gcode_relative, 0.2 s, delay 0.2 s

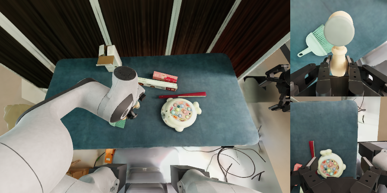R 337 -428 412, 0 -2 -100, -100 -2 0, 85. L 330 118 198, -10 14 -98, -67 -74 -4, 28. Camera 131 -4 849, 42 3 -91, 2 -100 -3

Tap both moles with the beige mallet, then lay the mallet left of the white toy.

T2 G91 G1 X-2.0 Y23.4 Z-6.5 A0.1 B-0.1 C0.2 S0.0
